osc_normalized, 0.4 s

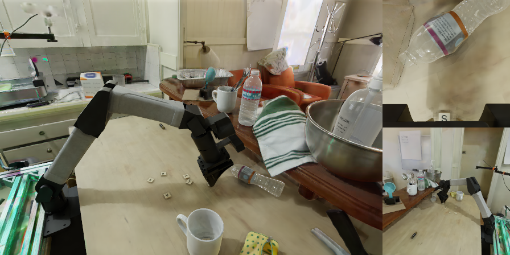R 456 -206 22, 41 -15 -90, -33 -94 0, 34. Camera 125 -590 488, 48 74 -47, 85 -53 3

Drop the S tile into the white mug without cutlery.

[0.001, 0.000, -0.007, 0.000, 0.000, 0.000, 0.10]
